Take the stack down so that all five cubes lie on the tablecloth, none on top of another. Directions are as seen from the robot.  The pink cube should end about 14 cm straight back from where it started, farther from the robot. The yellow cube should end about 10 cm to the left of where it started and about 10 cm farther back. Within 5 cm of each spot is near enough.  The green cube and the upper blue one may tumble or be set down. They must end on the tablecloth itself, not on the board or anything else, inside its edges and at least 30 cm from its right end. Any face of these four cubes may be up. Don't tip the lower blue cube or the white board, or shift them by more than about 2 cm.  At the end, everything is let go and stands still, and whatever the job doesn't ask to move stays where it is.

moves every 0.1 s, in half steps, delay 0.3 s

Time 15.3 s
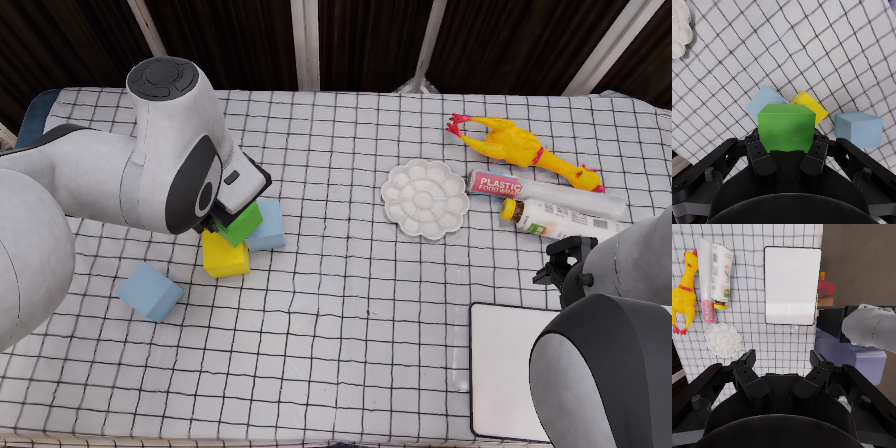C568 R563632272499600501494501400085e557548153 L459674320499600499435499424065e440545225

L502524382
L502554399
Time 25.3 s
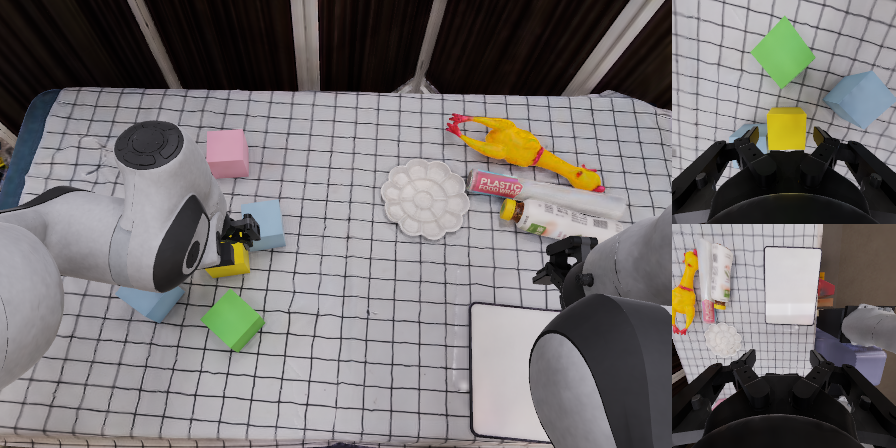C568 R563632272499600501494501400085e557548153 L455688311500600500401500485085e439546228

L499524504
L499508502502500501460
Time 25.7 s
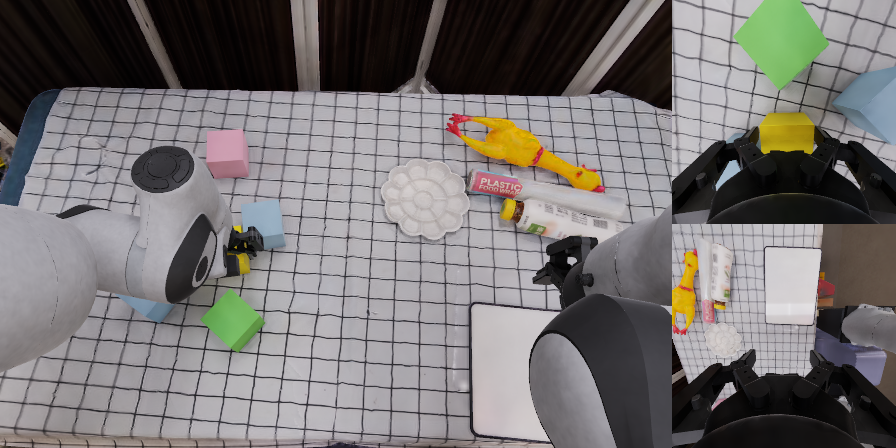C568 R563632272499600501494501400085e557548153 L455698311501600500401501486085e440550236

L500500500500500500460
L500500500500500500460
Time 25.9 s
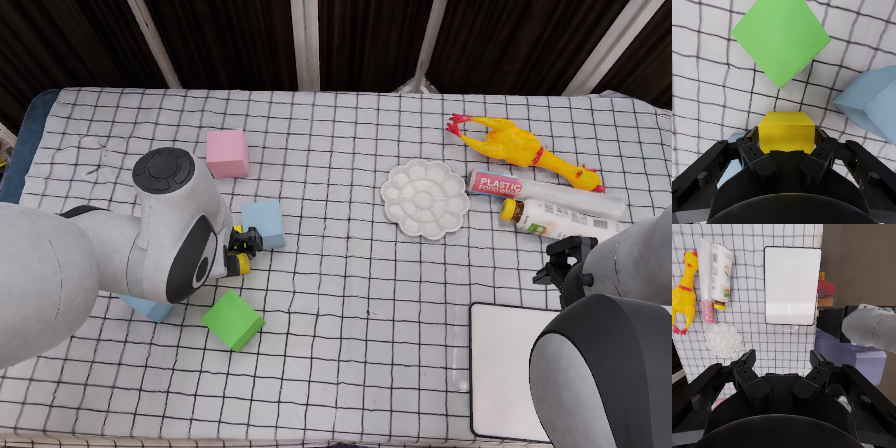C568 R563632272499600501494501400085e557548153 L455699311500600501401500486071e440550237

L500500500500500500460
L500500500500500500460
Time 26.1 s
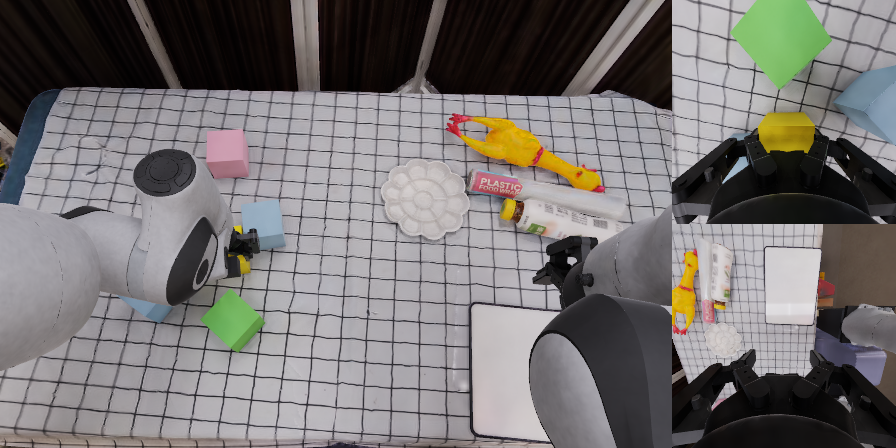C568 R563632272499600501494501400085e557548153 L455699311500600501401500486065e440550236

L500500500500500500460
L487490497
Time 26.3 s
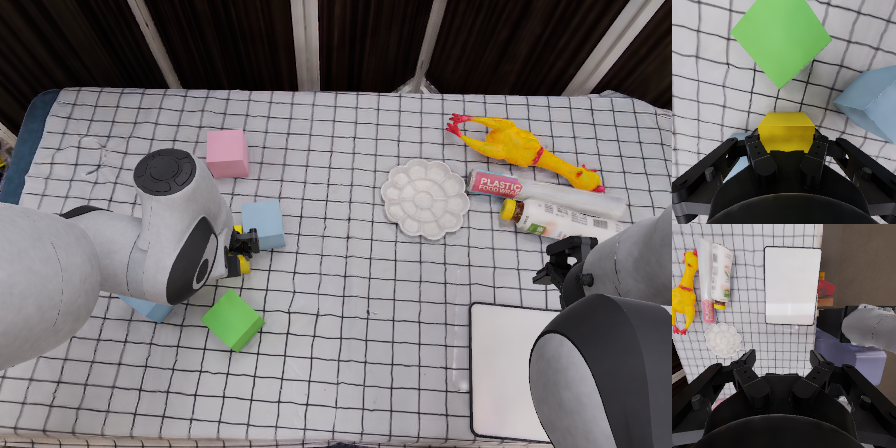C568 R563632272499600501494501400085e557548153 L455699311500600501401500486064e440550236

L476480494
L448468507
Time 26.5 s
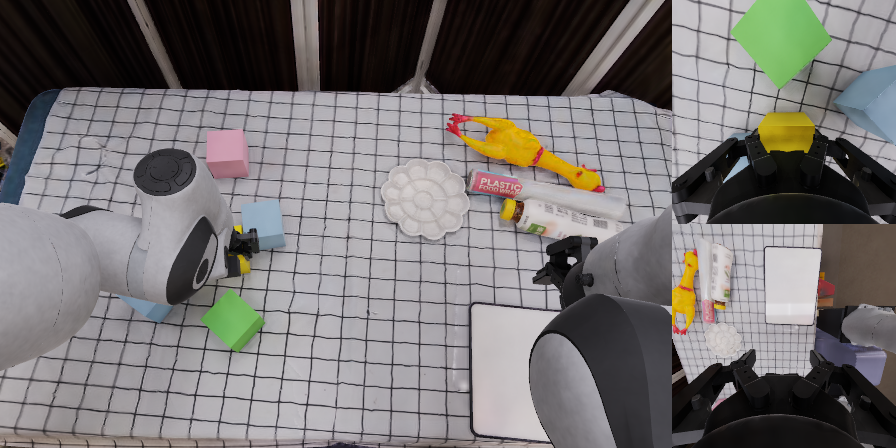C568 R563632272499600501494501400085e557548153 L455699311500600501401500486064e440550236

L432464523
L422476561
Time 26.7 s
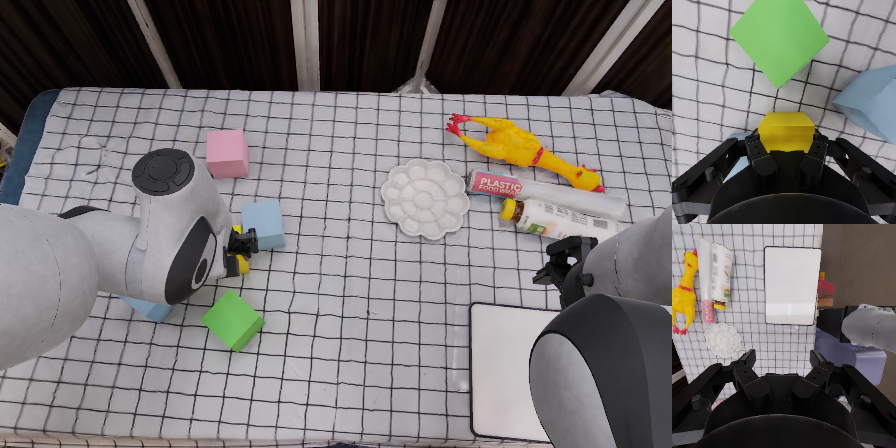C568 R563632272499600501494501400085e557548153 L453698311500600501401500486064e439550236

L426486584
L447502592
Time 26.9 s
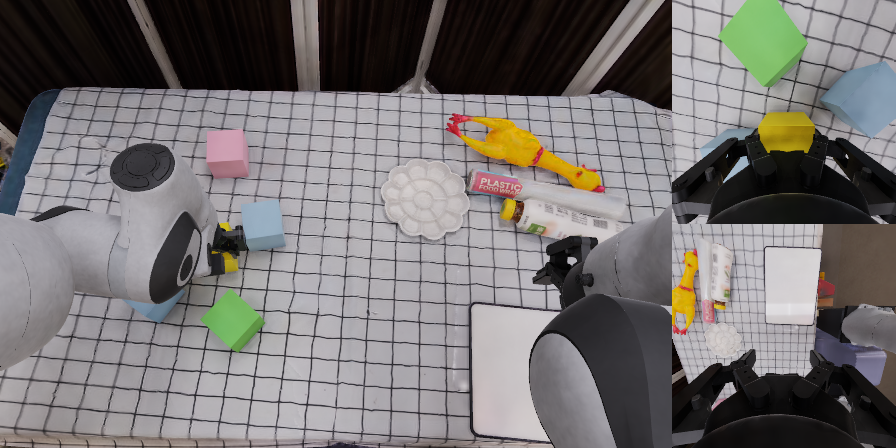C568 R563632272499600501494501400085e557548153 L447695312500600501401500486064e437548233

L459510582496500501490
L474520562
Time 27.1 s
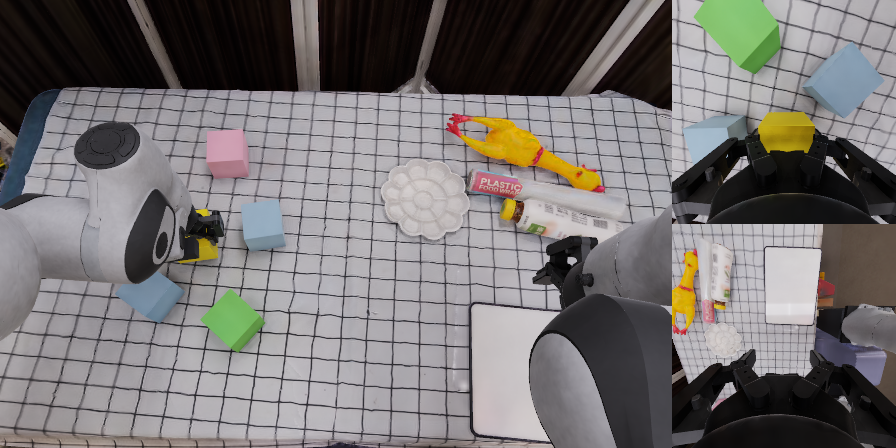C568 R563632272499600501494501400085e557548153 L439692319500600501401500486064e435549235

L482526550
L489528523
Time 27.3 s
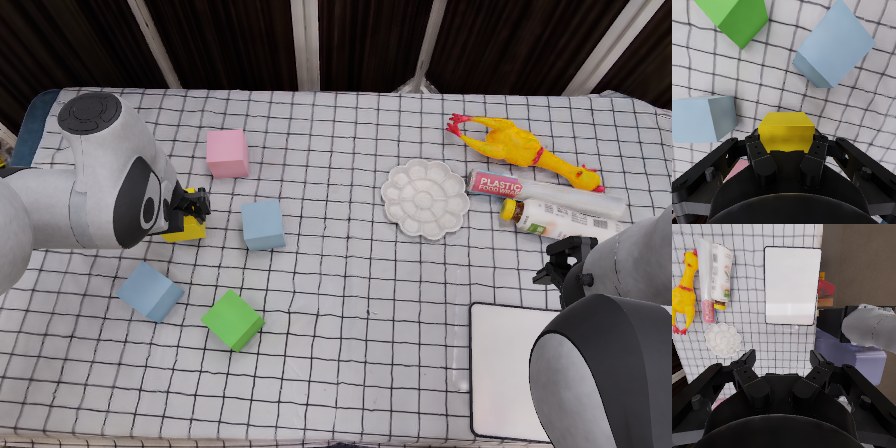C568 R563632272499600501494501400085e557548153 L432693330500600501401500485064e433553242

L496524507
L500510500500500500521
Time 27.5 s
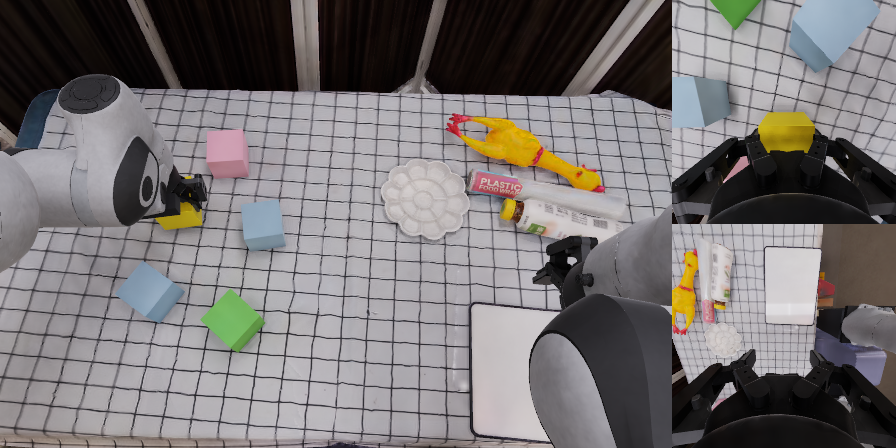C568 R563632272499600501494501400085e557548153 L430695334500600500401500485064e432556245

L500504502500500500521
L500500502500500500521
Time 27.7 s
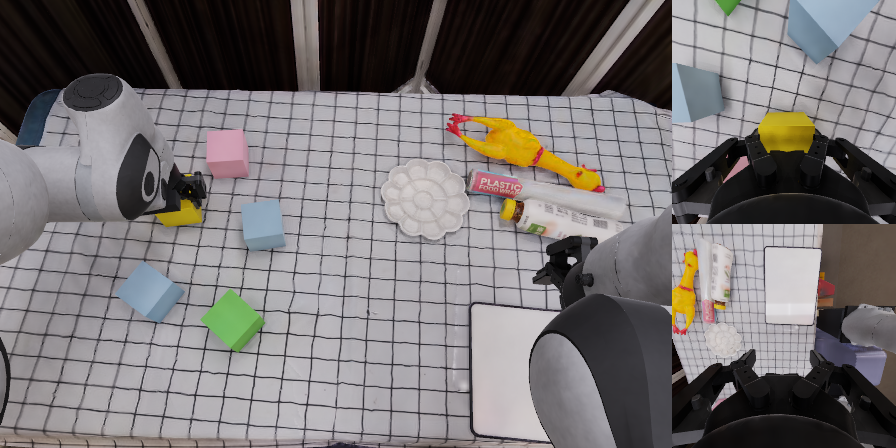C568 R563632272499600501494501400085e557548153 L429698336500600499401500485064e432558249

L500502502500500500514
hold
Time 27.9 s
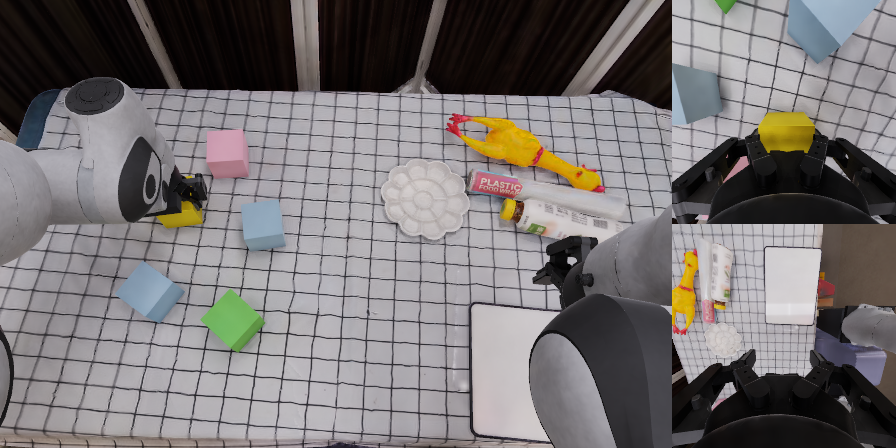C568 R563632272499600501494501400085e557548153 L429699336500600500401500485067e432559249

hold
hold
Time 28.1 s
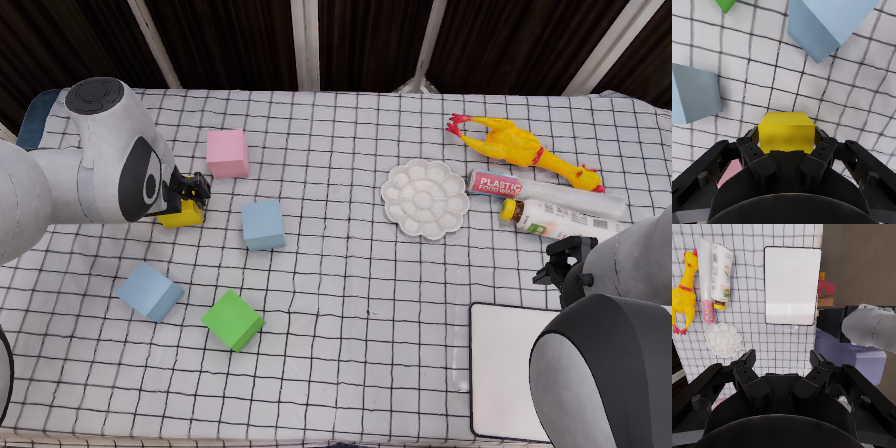C568 R563632272499600501494501400085e557548153 L429699336500600500401500485085e432559249

hold
hold
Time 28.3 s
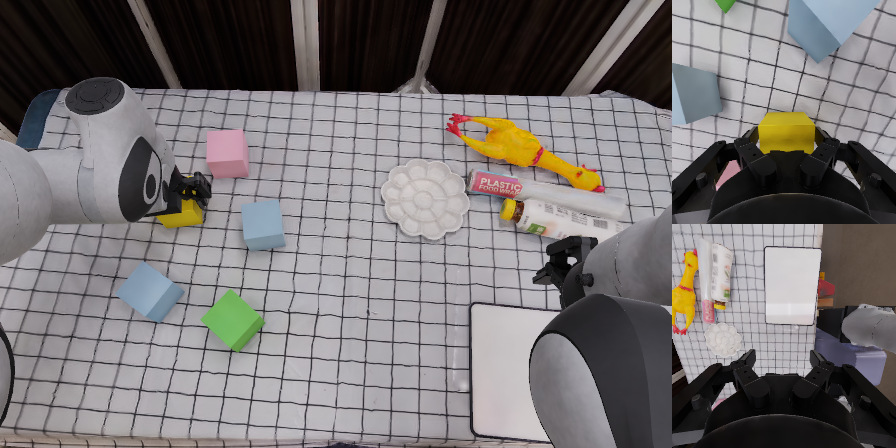C568 R563632272499600501494501400085e557548153 L430699336500600500401500485085e432559249

hold
L500480500
L500462500
L501428496
L500412494
L509396479
